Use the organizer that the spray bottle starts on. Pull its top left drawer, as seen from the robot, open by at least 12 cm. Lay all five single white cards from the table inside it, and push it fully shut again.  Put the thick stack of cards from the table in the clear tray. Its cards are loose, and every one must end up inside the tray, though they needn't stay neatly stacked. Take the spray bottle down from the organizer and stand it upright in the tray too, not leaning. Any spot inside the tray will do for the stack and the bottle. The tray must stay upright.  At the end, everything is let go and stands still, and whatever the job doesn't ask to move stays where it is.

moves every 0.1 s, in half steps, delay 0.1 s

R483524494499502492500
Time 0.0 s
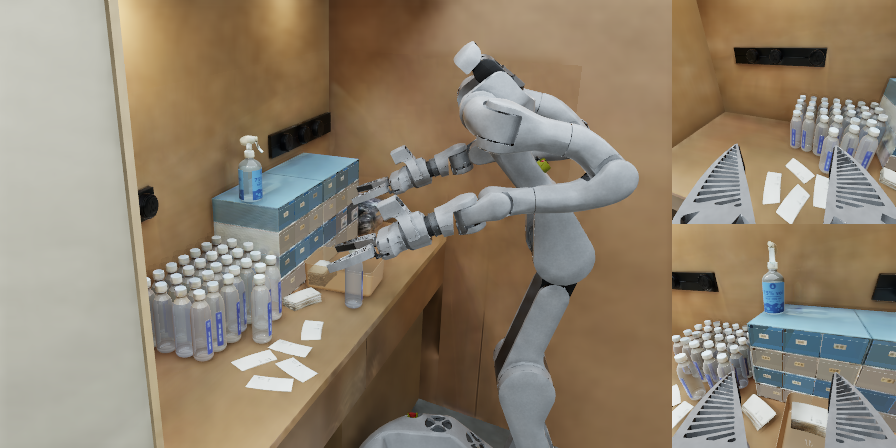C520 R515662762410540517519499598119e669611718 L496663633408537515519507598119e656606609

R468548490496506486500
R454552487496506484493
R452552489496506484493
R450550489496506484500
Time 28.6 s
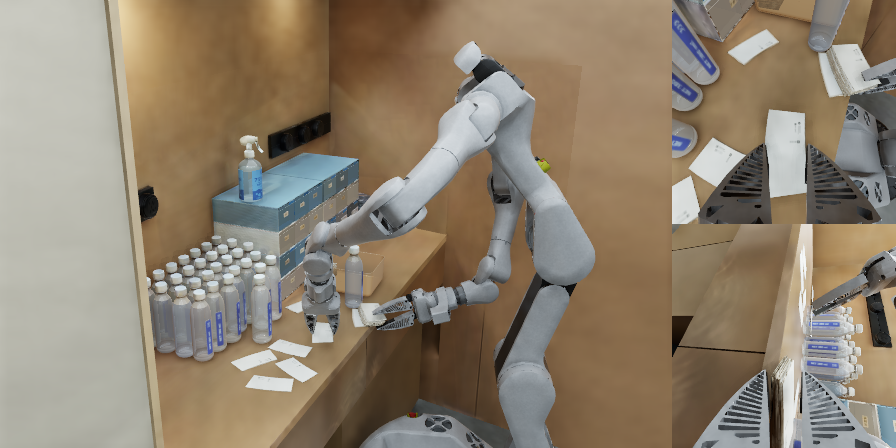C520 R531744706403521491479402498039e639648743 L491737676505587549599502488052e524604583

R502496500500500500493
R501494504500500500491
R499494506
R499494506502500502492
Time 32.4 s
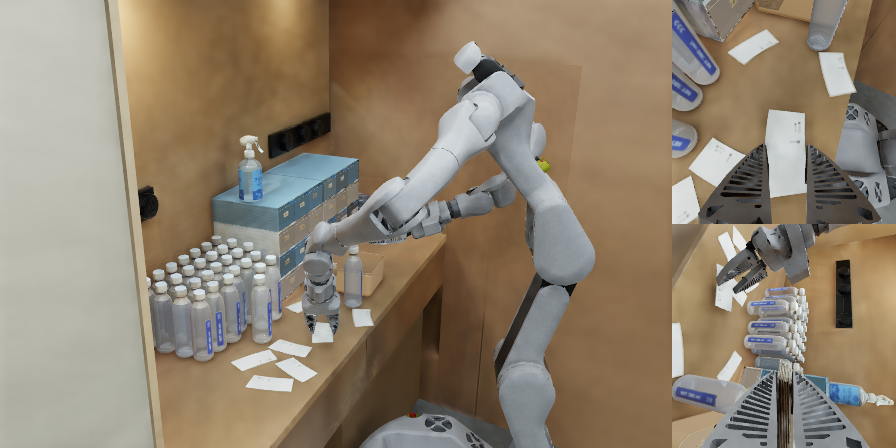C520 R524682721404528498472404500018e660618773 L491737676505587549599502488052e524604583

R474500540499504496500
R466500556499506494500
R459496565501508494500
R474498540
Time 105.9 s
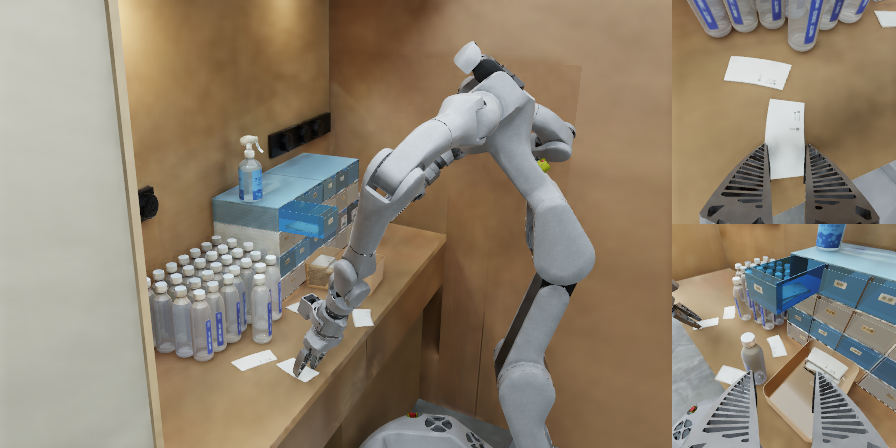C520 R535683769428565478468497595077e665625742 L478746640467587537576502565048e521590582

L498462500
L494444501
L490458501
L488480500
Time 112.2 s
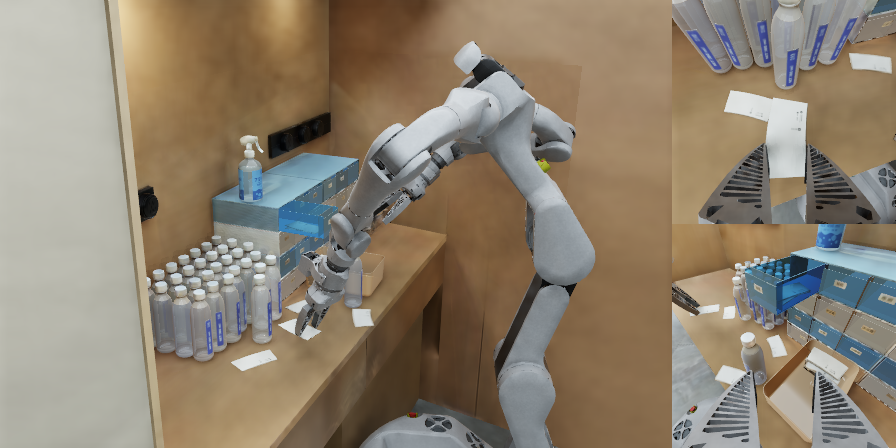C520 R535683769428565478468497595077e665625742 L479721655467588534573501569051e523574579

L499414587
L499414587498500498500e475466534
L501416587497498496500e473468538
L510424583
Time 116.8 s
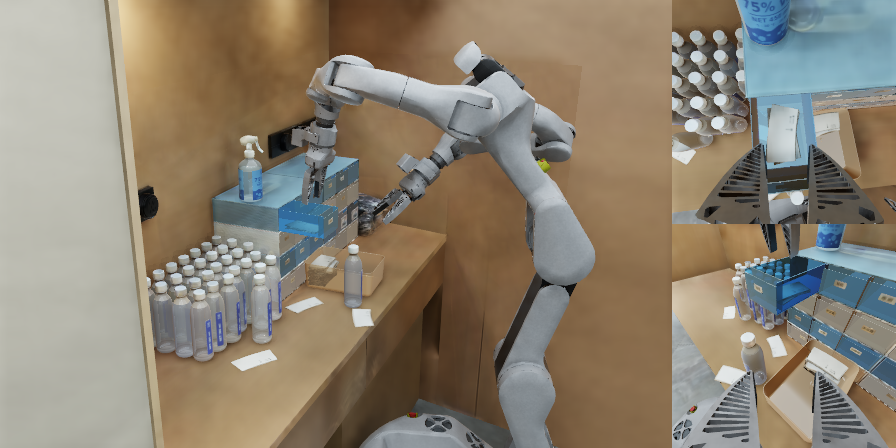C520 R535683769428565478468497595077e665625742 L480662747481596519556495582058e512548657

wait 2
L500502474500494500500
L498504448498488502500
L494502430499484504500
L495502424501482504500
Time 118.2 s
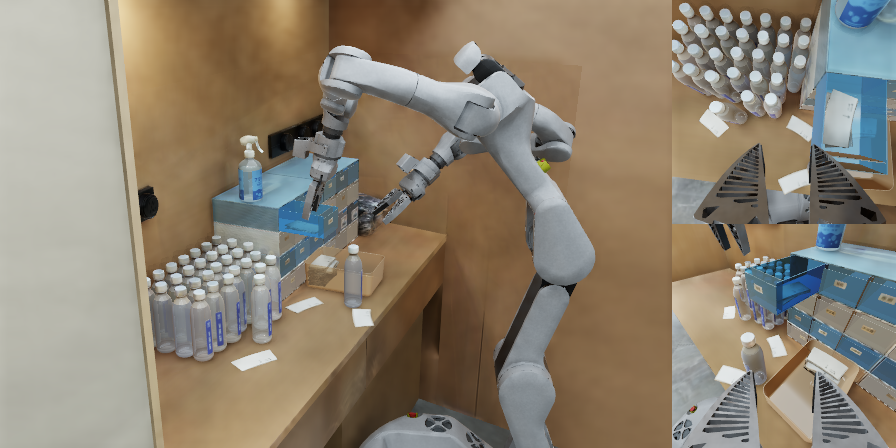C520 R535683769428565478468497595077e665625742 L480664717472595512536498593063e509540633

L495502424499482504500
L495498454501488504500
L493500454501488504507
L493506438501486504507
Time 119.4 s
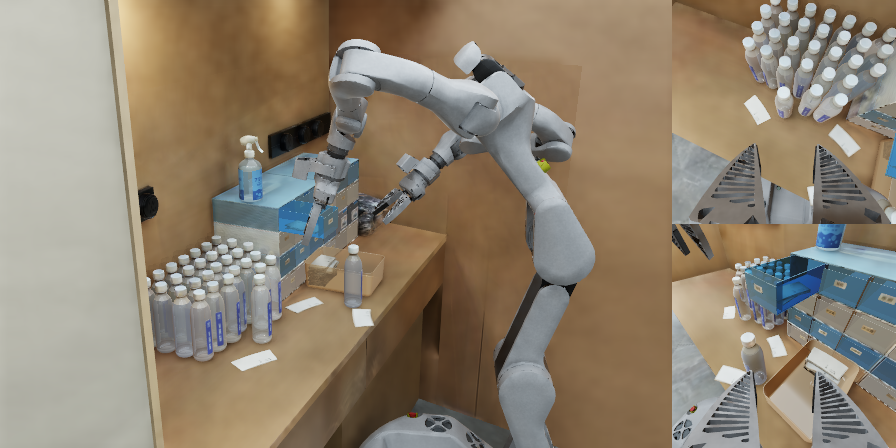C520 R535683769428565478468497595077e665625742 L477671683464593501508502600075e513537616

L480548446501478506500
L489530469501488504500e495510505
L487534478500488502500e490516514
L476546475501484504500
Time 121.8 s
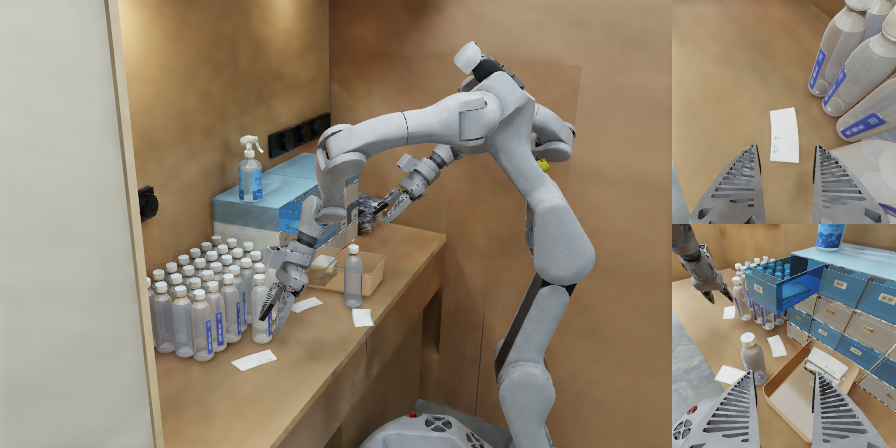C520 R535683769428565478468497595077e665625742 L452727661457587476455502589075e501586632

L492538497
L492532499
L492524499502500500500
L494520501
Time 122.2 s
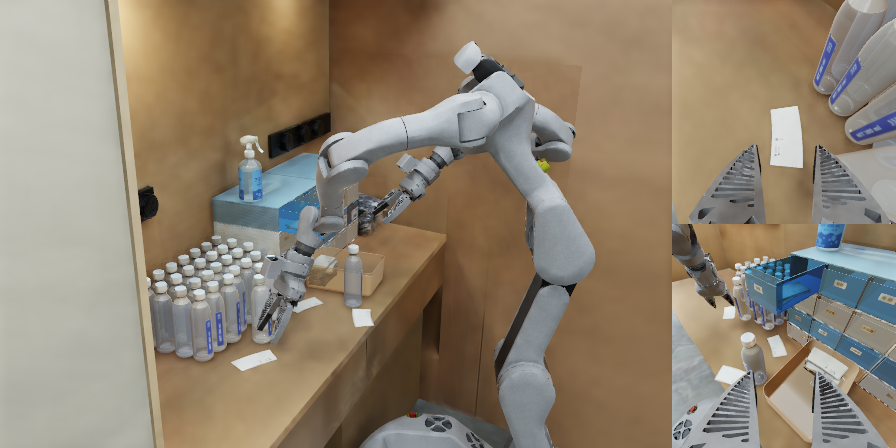C520 R535683769428565478468497595077e665625742 L451733660457587476454502589075e502591633

L496516499
L496516499500498500500
L496514501e504520497
L498514500e503520495
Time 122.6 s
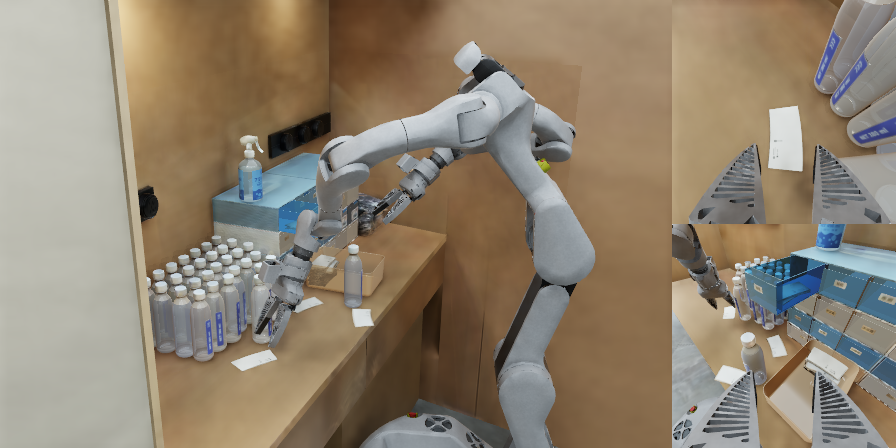C520 R535683769428565478468497595077e665625742 L449735660457587476453501588075e502593633

L501516492
L499512494
L498506498
L498504502
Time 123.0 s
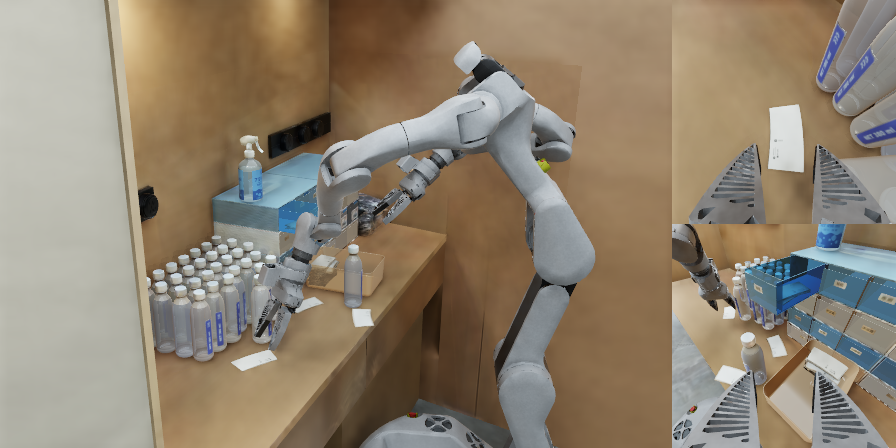C520 R535683769428565478468497595077e665625742 L449737659458587475453502588075e503595633

L496502503
L496502503
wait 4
L491516495500500500495
L482530488500500502495
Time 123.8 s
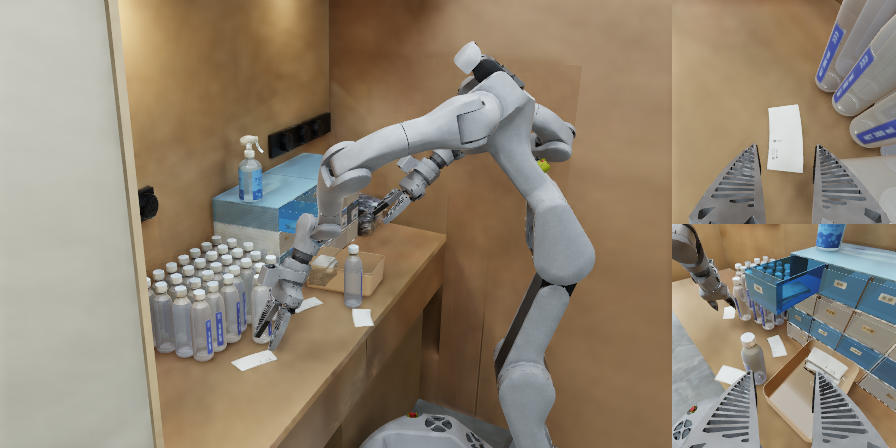C520 R535683769428565478468497595077e665625742 L449738660457587476453502588074e503596633

L482540484498498500491
L482542484498498500494
L497530496e508528501
L515518504e505520495
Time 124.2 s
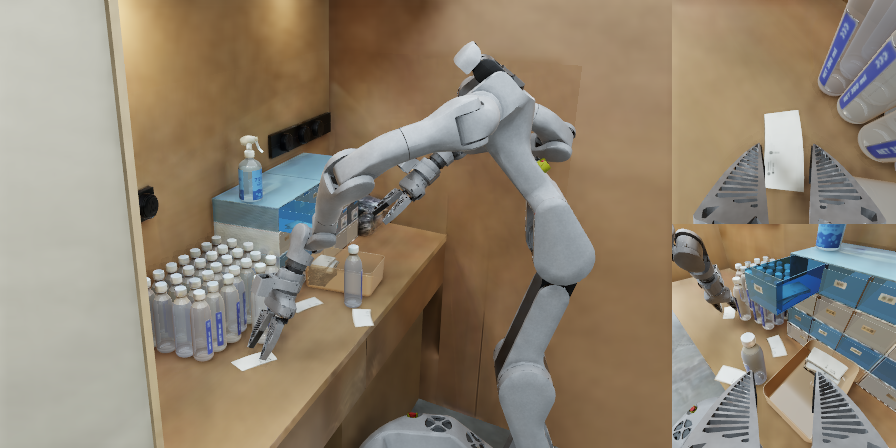C520 R535683769428565478468497595077e665625742 L444744658456586475453501588064e505601635

L522514501
L518512499
L512506502500500498495
L508502501500500498495
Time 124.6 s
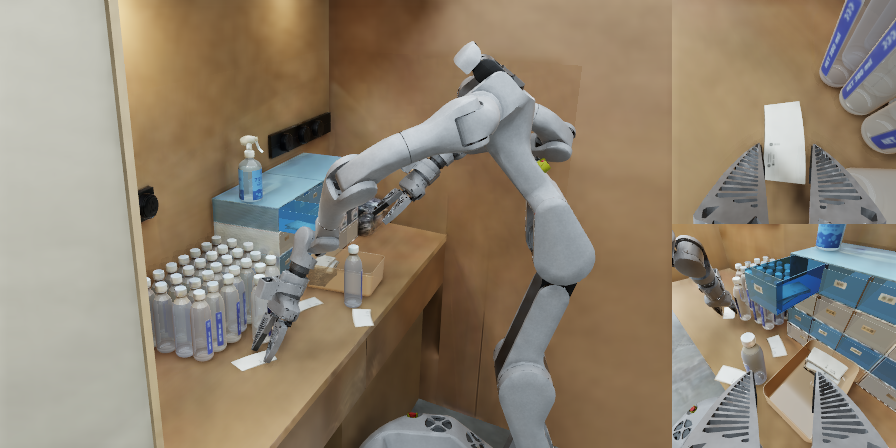C520 R535683769428565478468497595077e665625742 L447747659456587475453501588063e506604635

L506500501
L506500501
L506500501500500500494
L506500501500500500494
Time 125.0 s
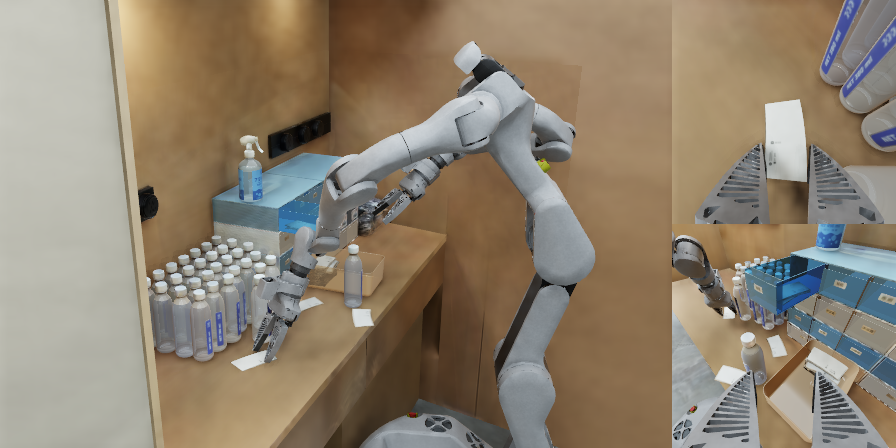C520 R535683769428565478468497595077e665625742 L447747659457587475453502588058e506604635

L506502499500500500491
L506502499500500500494
L504502499
hold
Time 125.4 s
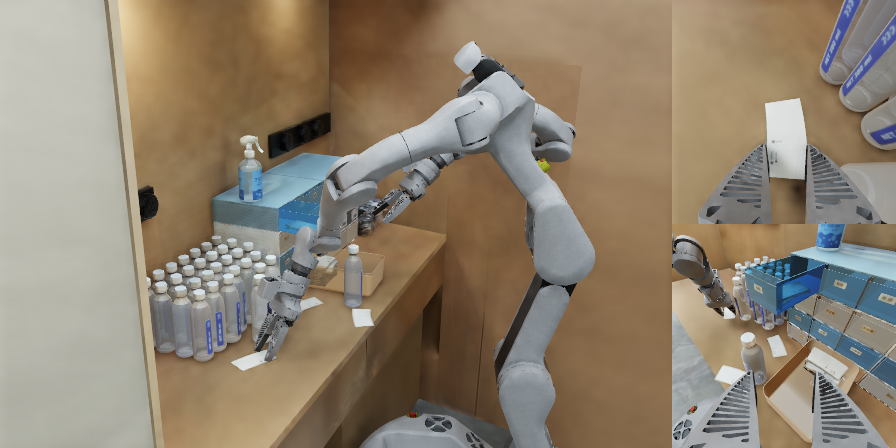C520 R535683769428565478468497595077e665625742 L448747659457587475453501588051e506604635

L504492499
L504484499500500498507
L497462496
L495444497
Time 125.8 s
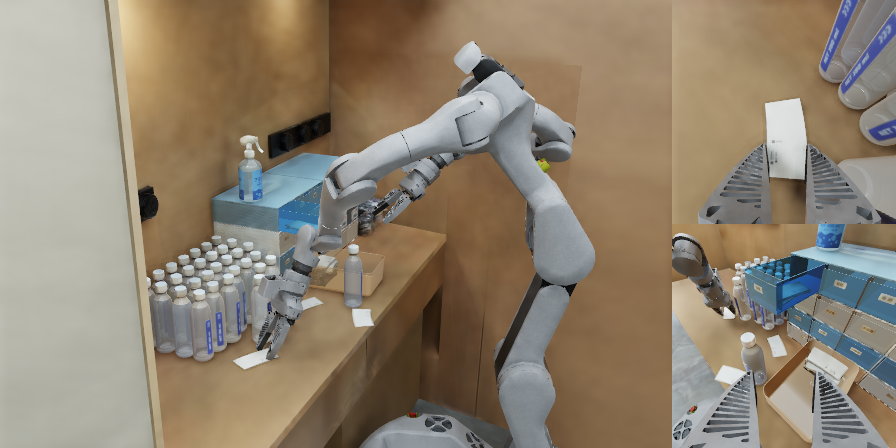C520 R535683769428565478468497595077e665625742 L449745660457587476453502588051e505603634

L493460497
L493482495
L497494494
L499496494
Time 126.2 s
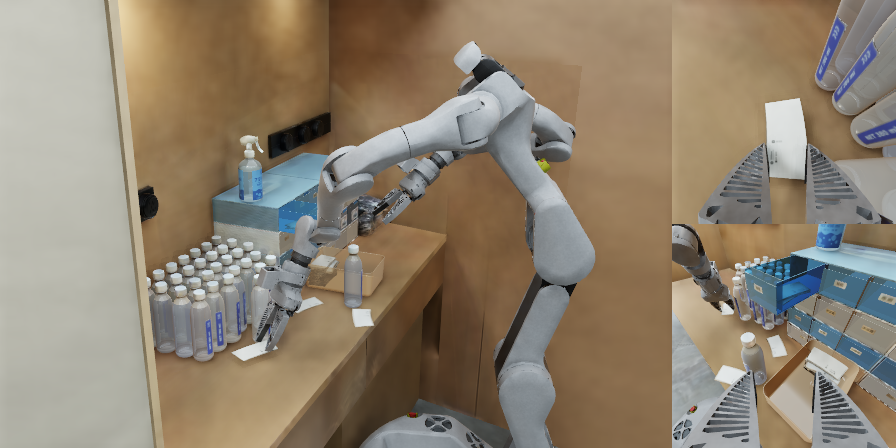C520 R535683769428565478468497595077e665625742 L448740660457587476453502588051e504598632

L497496494
L497498496
hold
hold
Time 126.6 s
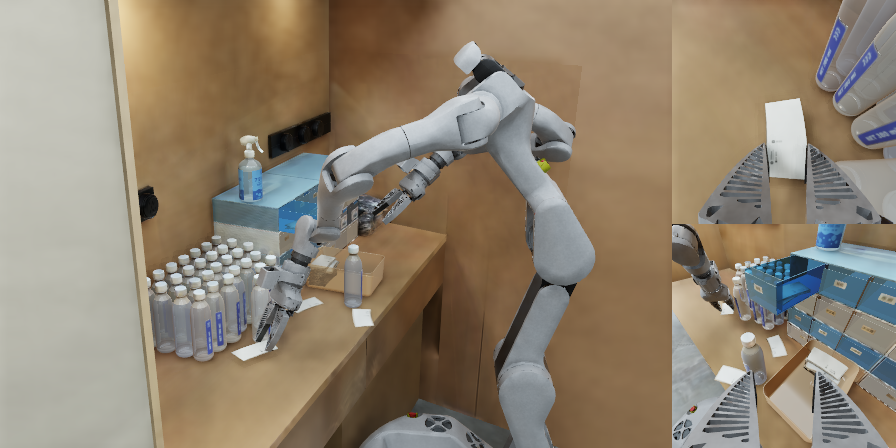C520 R535683769428565478468497595077e665625742 L448739659457587476453502588051e503597632

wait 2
L504470501500504500500
L509442505500508500500
L512408510502520498500
L516388516501528496500
L517376518501530494500
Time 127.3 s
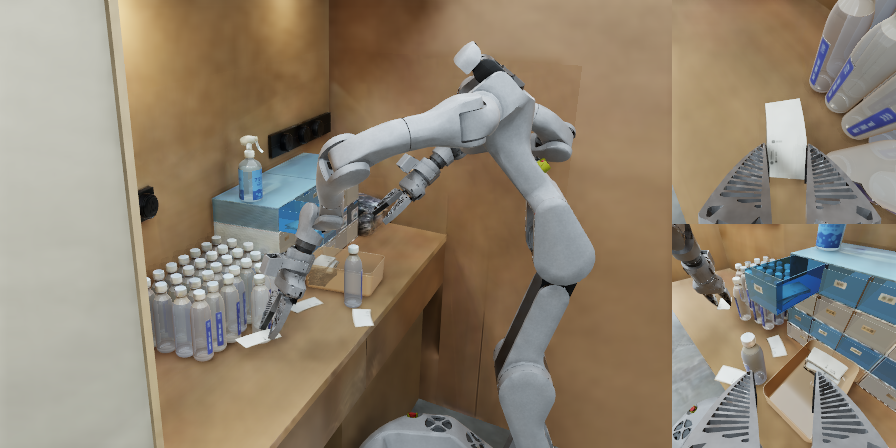C520 R535683769428565478468497595077e665625742 L452727661457588479461503592051e502587626

L517374520501532494500e506374457
L517376518501532496500e514374460
L516372524503532495500
L519376532503534493500
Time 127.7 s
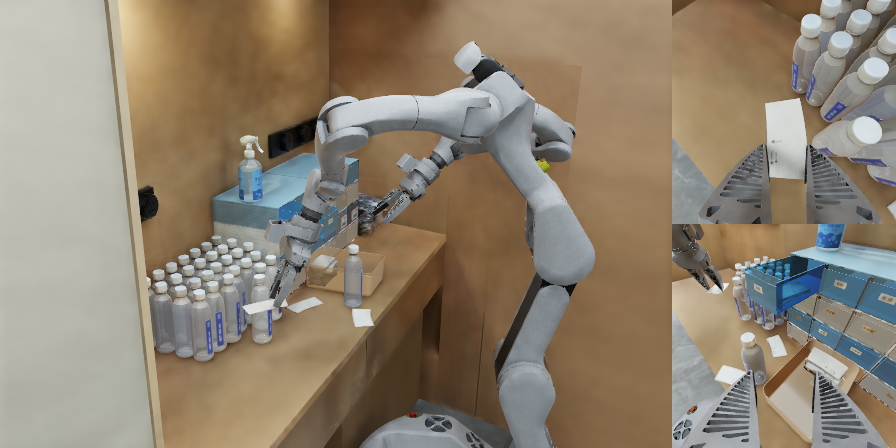C520 R535683769428565478468497595077e665625742 L457705664458590488482504598051e503565618

L521380535501534494500
L523386549501536494500e538402482
L525392559501538494500e538408496
L523402577503538493500
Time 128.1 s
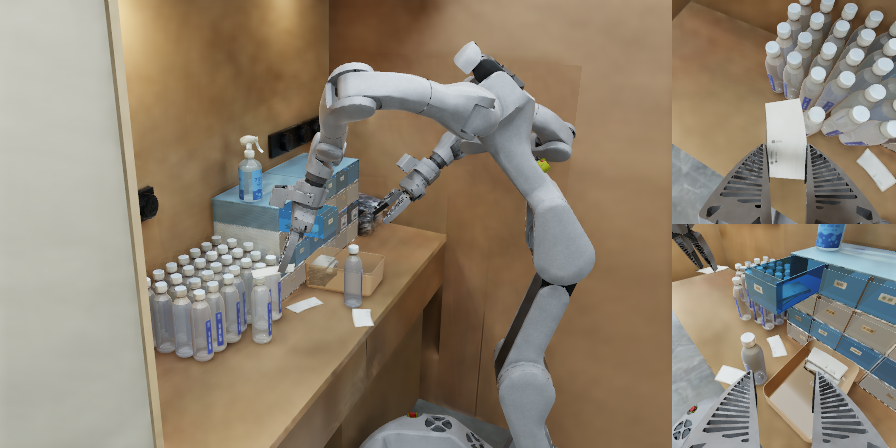C520 R535683769428565478468497595077e665625742 L463683671462593499506504600051e509546612

L525414589503538493500
L518440582501530494500
L515460573499524496500
L516470570499522496500e505476550
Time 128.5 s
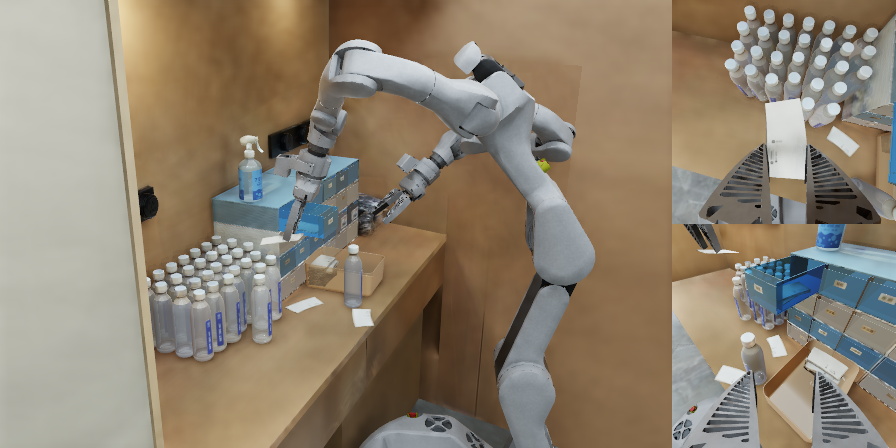C520 R535683769428565478468497595077e665625742 L467668687467594508528502596051e513536615

L513482549499516496500e505478538
L509484551502516498500
L511484565501518496500
L515484575501520496500
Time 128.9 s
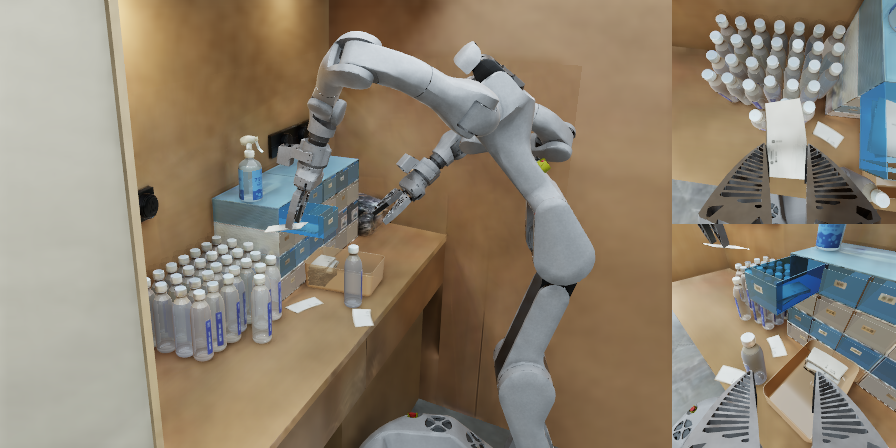C520 R535683769428565478468497595077e665625742 L469663698470595511539501592051e514533623

L513494551499514496500
L515496550499514496500
L517492564499518496500
L519490576501520494500
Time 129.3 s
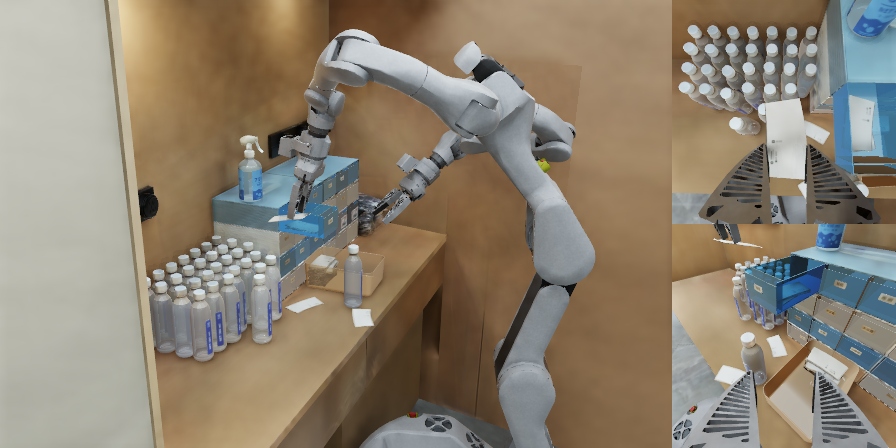C520 R535683769428565478468497595077e665625742 L471660710473595514548500588051e513533631

L516496552501514494500
L515496550499514496500
L517492564499516496500
L521490576501520494500
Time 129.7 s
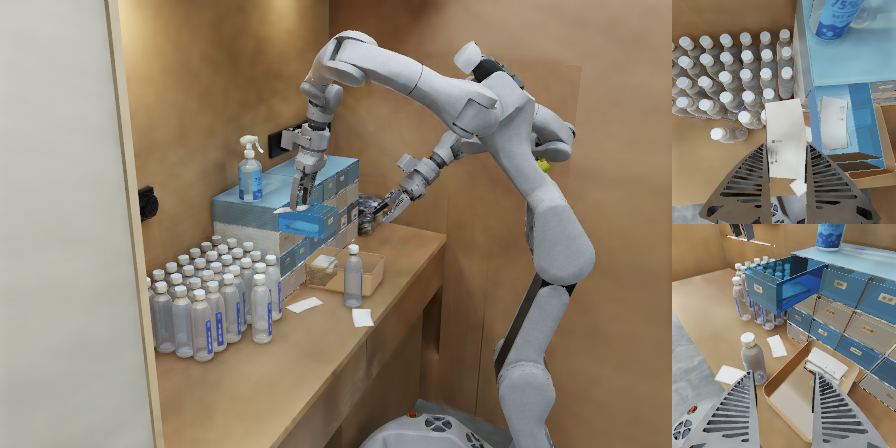C520 R535683769428565478468497595077e665625742 L473658722477596517557499582051e513534640

L516496552501514494500
L515502550499510496500
L519502564500510498500
L525502575500510498500
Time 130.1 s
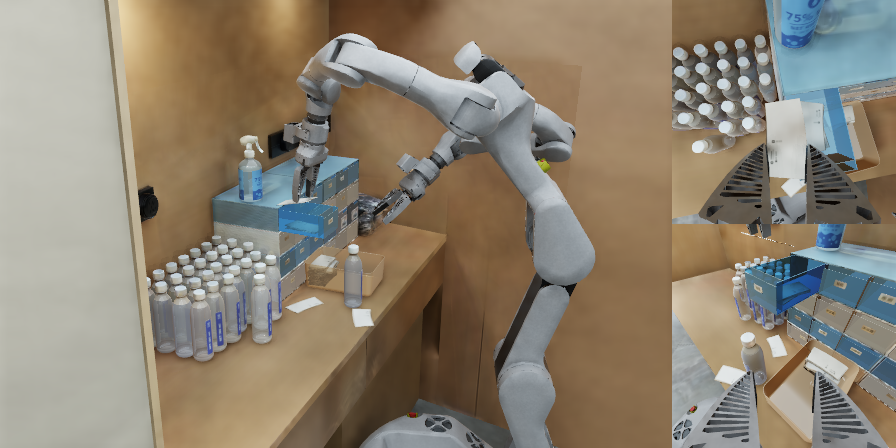C520 R535683769428565478468497595077e665625742 L475656734481596519564497577051e514537649

L520504552500508498500
L516526542
L517546546
L518544542
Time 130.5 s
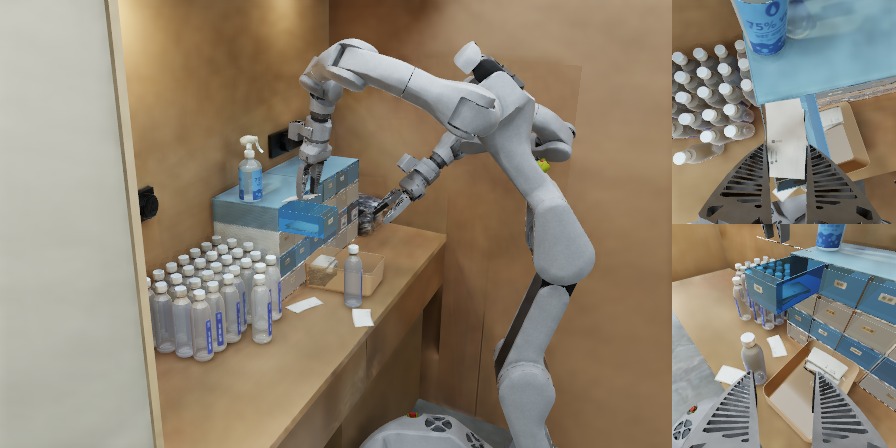C520 R535683769428565478468497595077e665625742 L478659745482596520567497575051e515542659

L511554523
L505570507
L505566503e480550501
L508552503e481546497
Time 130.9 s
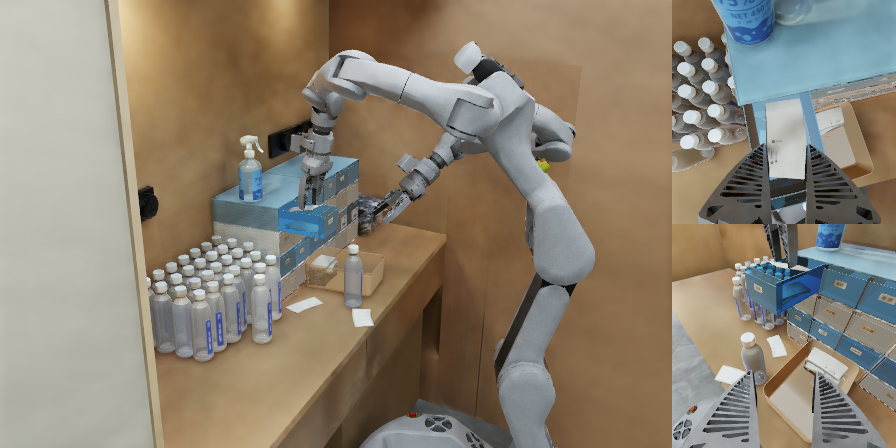C520 R535683769428565478468497595077e665625742 L478670749482596520567497574051e515548664

L506550499
L504530497500498498514
L504512499500500498507
L502504502
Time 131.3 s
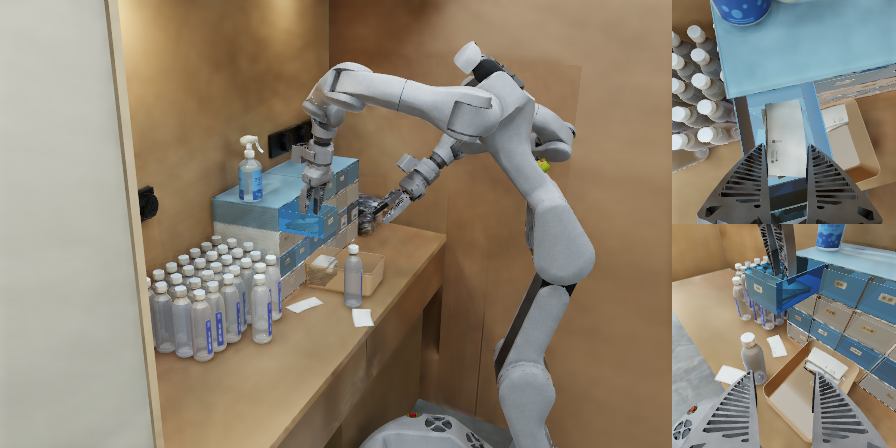C520 R535683769428565478468497595077e665625742 L479676748482596520567497575057e513553664

L504504501
L506504501
L504502501
L504474499
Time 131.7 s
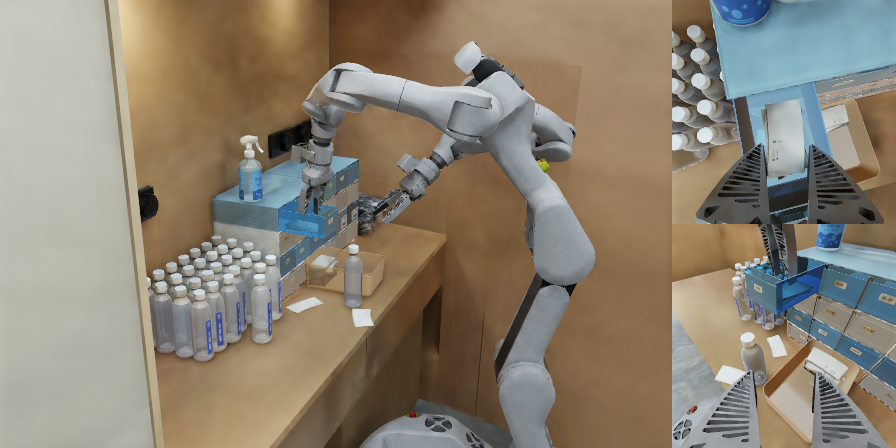C520 R535683769428565478468497595077e665625742 L479676748483597520567497575058e513553664

L502446500
L496426499
L494426499
L494452499
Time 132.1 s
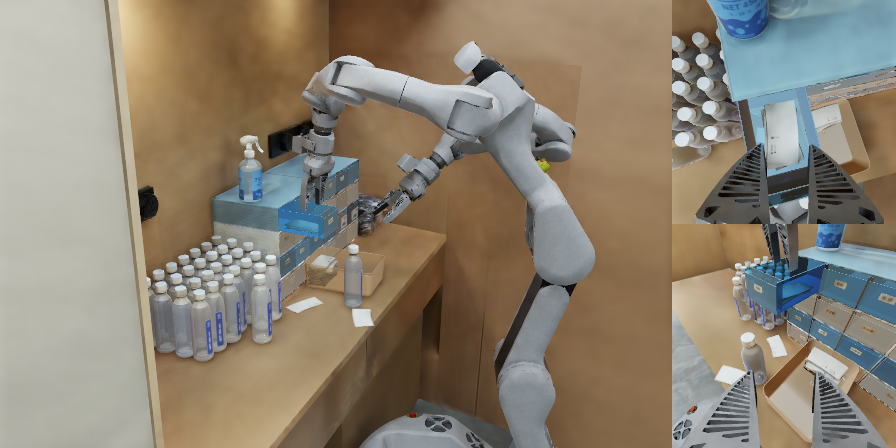C520 R535683769428565478468497595077e665625742 L480666748484597520567496574058e514549663

L492480499
L495496497
L498496498
L498496498
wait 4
L523502489505498507489
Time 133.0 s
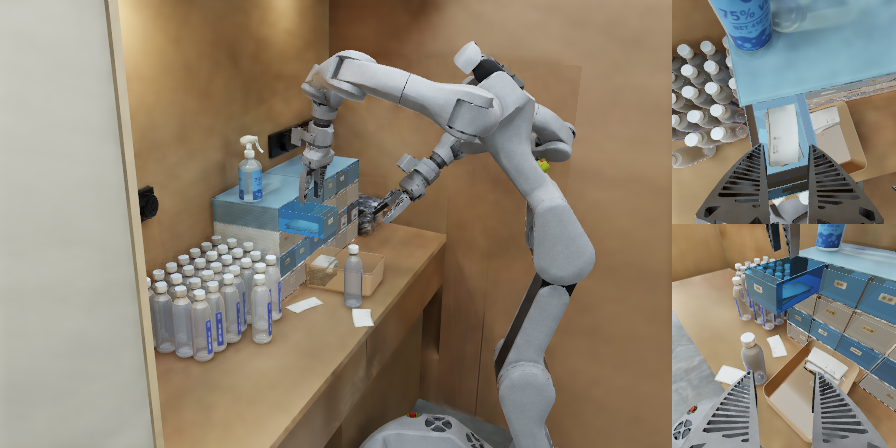C520 R535683769428565478468497595077e665625742 L479662748483597520567497574058e514546661

L545504479512496514489
L554502470515496518479
L556502466517496520485
L556502466517496520493
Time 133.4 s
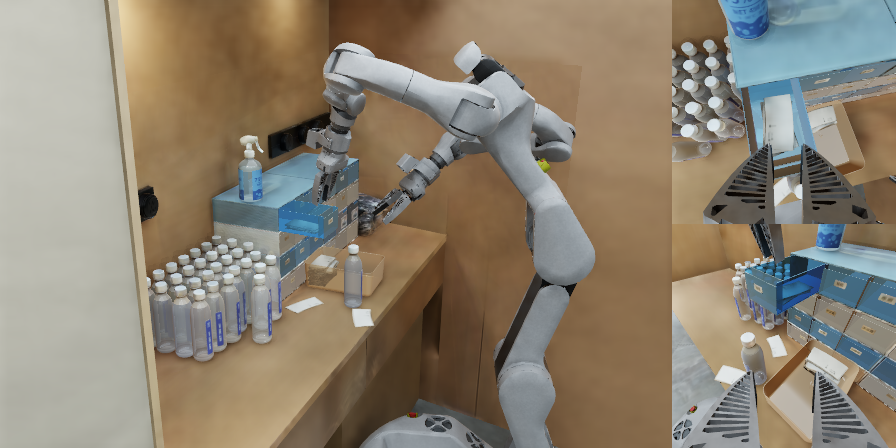C520 R535683769428565478468497595077e665625742 L489663744474593527566497575034e512541651

L558510467517496520487
L558518469517496520487e508486503
L553518476514496516493e516484524
L526532496507500509500
